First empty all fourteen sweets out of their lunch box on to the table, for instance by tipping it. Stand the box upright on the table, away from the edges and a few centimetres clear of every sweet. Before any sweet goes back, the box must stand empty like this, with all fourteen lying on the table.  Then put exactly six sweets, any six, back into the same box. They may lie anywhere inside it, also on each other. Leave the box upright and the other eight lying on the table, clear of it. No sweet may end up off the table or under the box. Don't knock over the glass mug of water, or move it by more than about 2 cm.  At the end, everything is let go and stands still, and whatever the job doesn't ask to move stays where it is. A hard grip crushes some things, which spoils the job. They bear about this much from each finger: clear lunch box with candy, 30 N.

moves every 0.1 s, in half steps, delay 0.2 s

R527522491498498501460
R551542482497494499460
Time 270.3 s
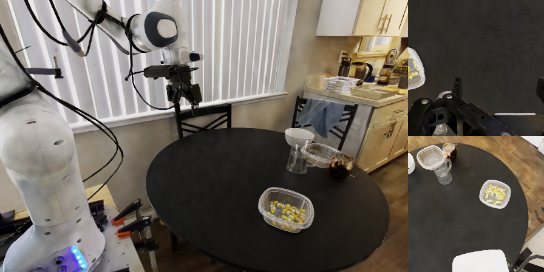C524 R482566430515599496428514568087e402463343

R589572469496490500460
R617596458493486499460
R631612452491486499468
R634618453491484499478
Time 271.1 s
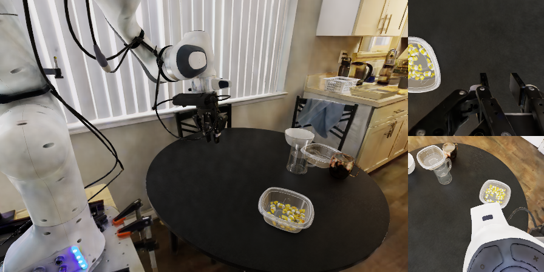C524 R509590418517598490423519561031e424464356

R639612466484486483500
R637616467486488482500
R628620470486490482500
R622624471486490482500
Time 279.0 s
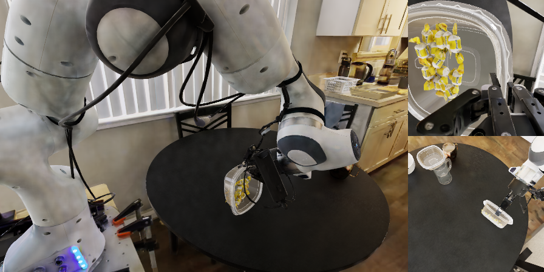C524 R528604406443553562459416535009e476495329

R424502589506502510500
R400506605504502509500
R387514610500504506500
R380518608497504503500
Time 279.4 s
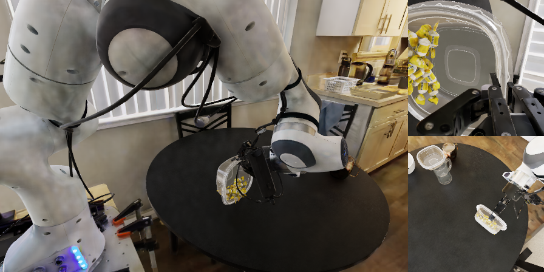C524 R519601419439543566465410527009e478497329

R377518603494504502500
R380516600494504500500
R382514597494504500500
R383514596494502500500
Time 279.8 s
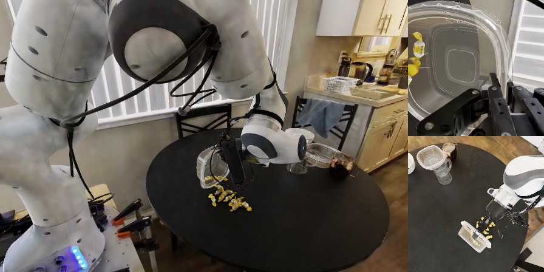C524 R501601439437537568470407522009e477495334

R386516597494502500500
R389518598494504500500
R412518581498504505500
R432520562504504509500
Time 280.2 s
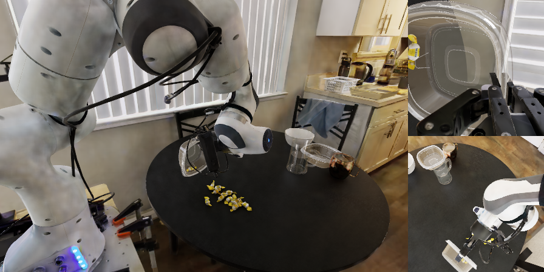C524 R482600457436533569473406520009e477494340

R471522529513504516500
R500524506520506522500
R525528486524506527500
R538526476528506532500
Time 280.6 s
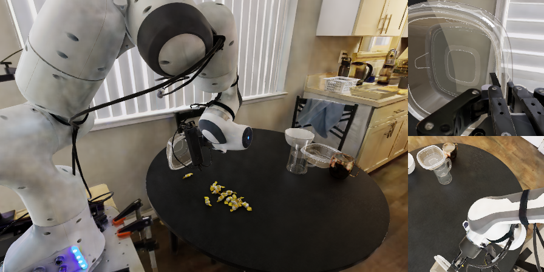C524 R472600464434528569476404517009e479496344

R538524481521504526500
R528522489513502516500
R515520494505498507500
R505518496
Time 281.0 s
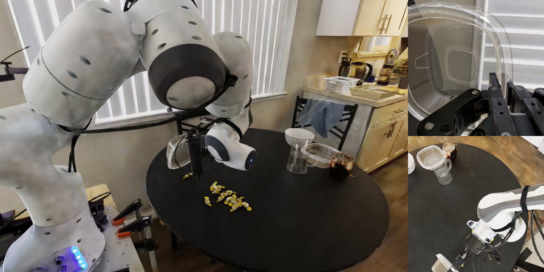C524 R476601461434509575491401503009e485506339

R500518496496494500500
R500518494495494498500
R500518494494496500500
R500516496494496502500
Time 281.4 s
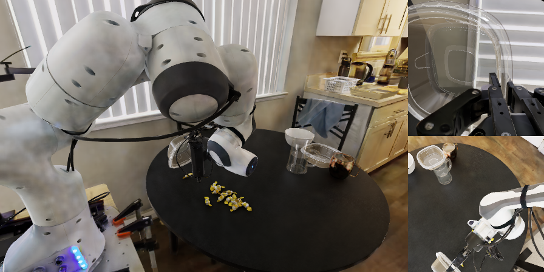C524 R477601462434507575491400501009e487509337

R501512497
R500506500
hold
hold
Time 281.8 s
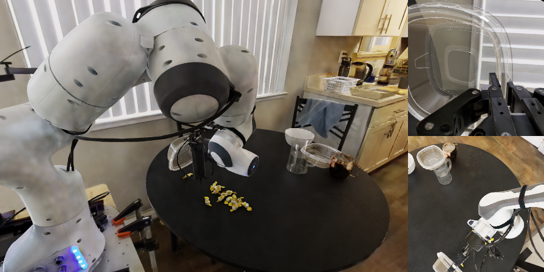C524 R477603461432509573491400503009e487510338

hold
hold
R517492510489500489500
R533484523478500478500
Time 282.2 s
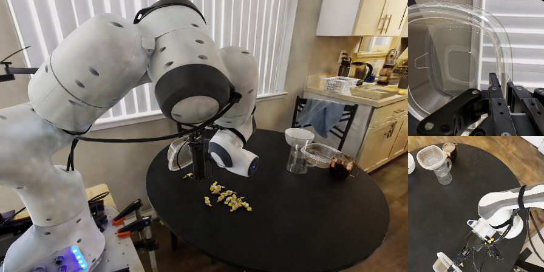C524 R477604461432508573492400504009e487510339

R555480540464496463500
R568476552451492448500
R575486558443488439500
R578496561439484434500
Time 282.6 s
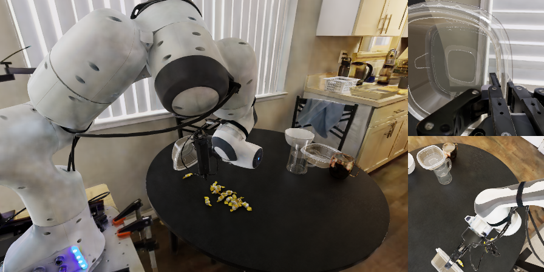C524 R483603465433522571482403514009e484505345

R581514556439482429500
R585530552444482430500
R585538546448482430500
R586542543453482431500
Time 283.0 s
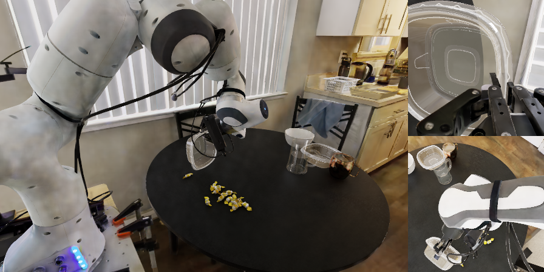C524 R492603474438557553454418535009e477496359

R580546539455480432500
R578546538460480432500
R569550537462480431500
R564556535465478430500
